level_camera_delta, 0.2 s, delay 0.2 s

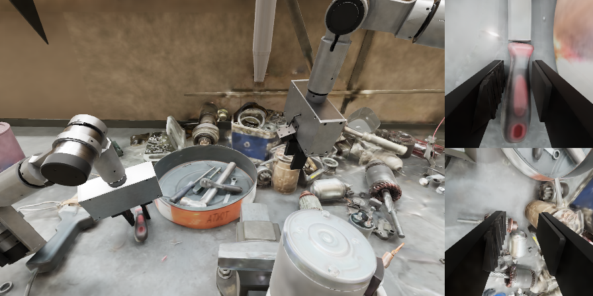R 172 265 429, 0 96 27, -11 -27 96, 34. L -209 415 385, -2 95 31, 90 -12 42, 29. Base. Camera 441, 0 49 87, 100 -1 0

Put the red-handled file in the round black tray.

R500500500500500500498 L500430502500499500471 B500500500
